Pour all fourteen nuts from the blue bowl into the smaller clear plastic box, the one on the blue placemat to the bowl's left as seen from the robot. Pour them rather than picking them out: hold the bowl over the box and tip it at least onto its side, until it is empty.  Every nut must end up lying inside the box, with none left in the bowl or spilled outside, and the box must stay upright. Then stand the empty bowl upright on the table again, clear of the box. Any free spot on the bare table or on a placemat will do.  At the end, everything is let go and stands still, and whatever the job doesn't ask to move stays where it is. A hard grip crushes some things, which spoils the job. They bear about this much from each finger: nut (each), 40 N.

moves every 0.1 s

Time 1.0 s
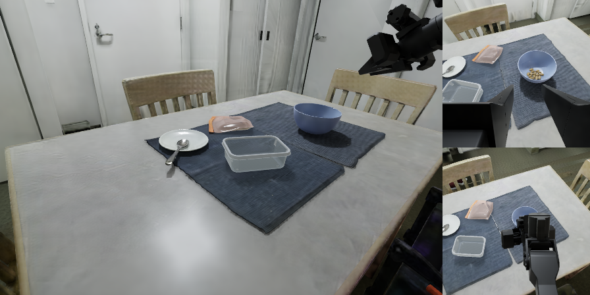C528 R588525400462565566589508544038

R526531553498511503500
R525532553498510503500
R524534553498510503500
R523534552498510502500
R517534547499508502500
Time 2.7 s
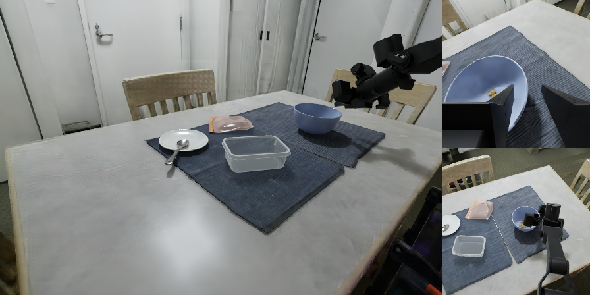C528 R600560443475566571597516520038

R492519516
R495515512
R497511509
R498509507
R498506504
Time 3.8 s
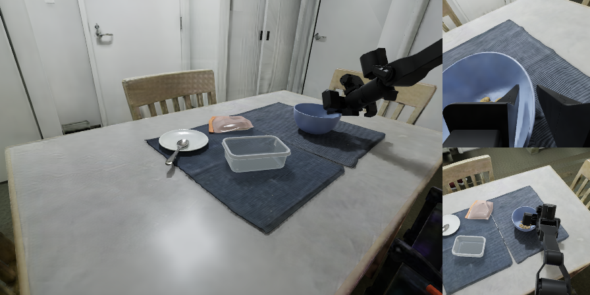C528 R598567448475566570597516520024

R499500500500500500477
R500500500500500500495
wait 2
R500494500
R500487500
R499475499500499498496
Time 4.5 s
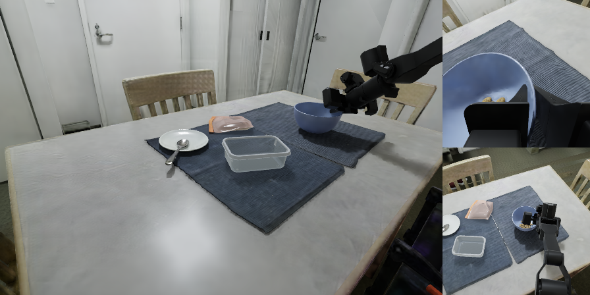C528 R598564448475567570597516520005

R497467498501498496496
R486459492502493489496
R476456487502487482496
R465464480503484478496
R459470476505483478496
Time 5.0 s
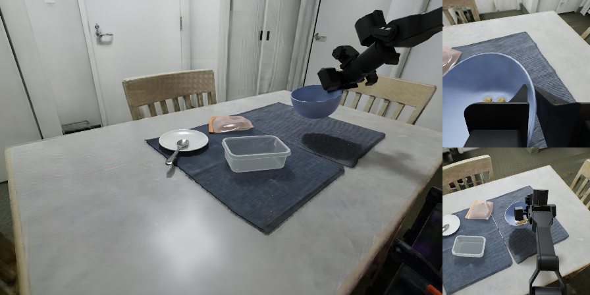C528 R587546442479570568592491538005

R455480474506482479496
R453485473506481480496
R453486473508481482496
R453487473509482483496
R452488472509482484496
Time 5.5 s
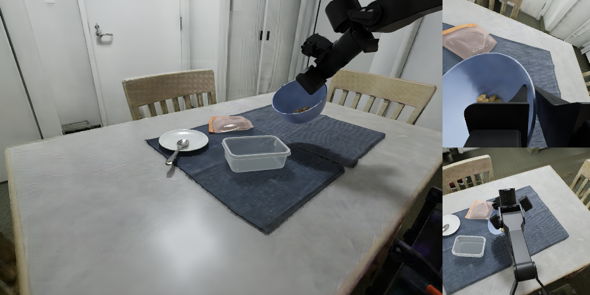C528 R563538429478569569566458562005

R454488472510483485496
R455490471510484487496
R457491470510485488496
R469493477508489492496
R480496485505493495496
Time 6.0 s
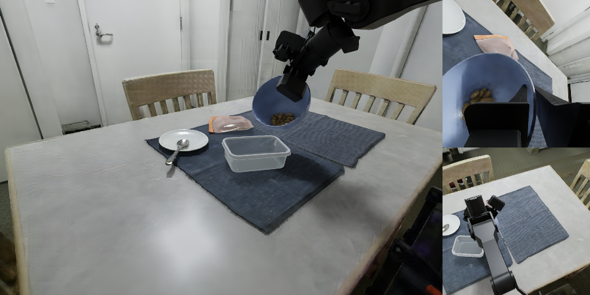C528 R543534415472563573539438568005

R492497495502497498496
R497497498
hold
hold
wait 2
R495498497503497498496
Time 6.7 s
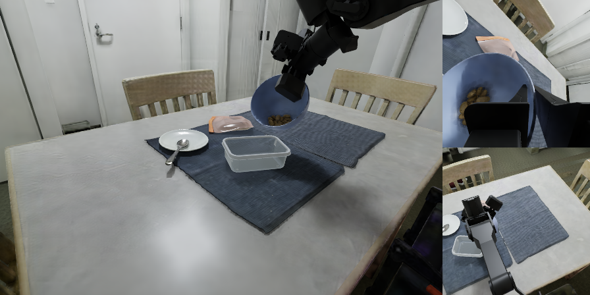C528 R542534415472562573537437568005

R489497495506494495496
R480495489511489491496
R474492484514485488496
R472493480517483487496
R473493479518483489496
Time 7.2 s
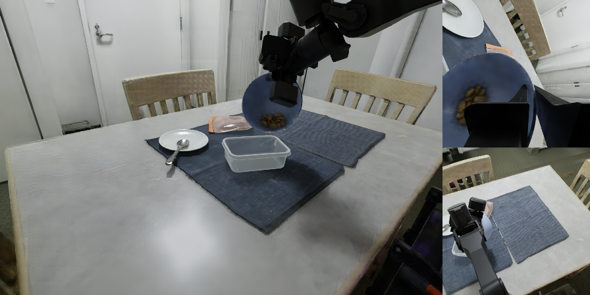C528 R530531408463551578509419558005

R477496478519485490496
R480496478520486491496
R484499478518487492496
R488500480517488493496
R491500481515490495496
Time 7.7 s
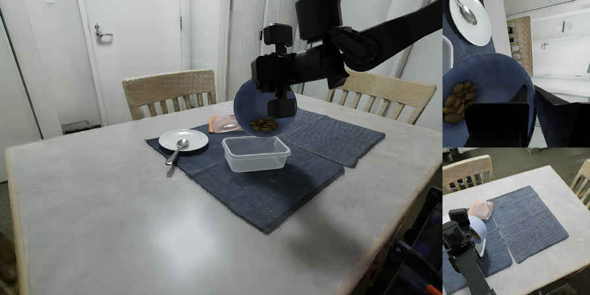C528 R521530397449532580486405529005

R492500481514492496496
R494500481514493496496
R495502481514493496496
R496501481515494496496
R496501481515494497496
